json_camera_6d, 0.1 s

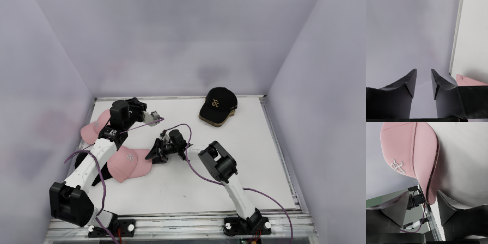R -176 197 1011, -95 23 22, 31 55 77, 57. L -218 -90 884, 29 -55 78, -2 81 58, 28. Camera 985, -1 -56 -83
{"right": {"position": [-0.176, 0.197, 1.011], "rotation": [-0.056, -0.800, 0.597, 0.314, 0.553, 0.771], "gripper": 0.057}, "left": {"position": [-0.218, -0.090, 0.884], "rotation": [0.956, 0.186, -0.227, -0.019, 0.812, 0.584], "gripper": 0.028}}

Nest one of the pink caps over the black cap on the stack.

{"right": {"position": [-0.179, 0.192, 1.010], "rotation": [-0.036, -0.809, 0.587, 0.302, 0.551, 0.778], "gripper": 0.058}, "left": {"position": [-0.218, -0.090, 0.884], "rotation": [0.956, 0.186, -0.227, -0.019, 0.812, 0.584], "gripper": 0.028}}
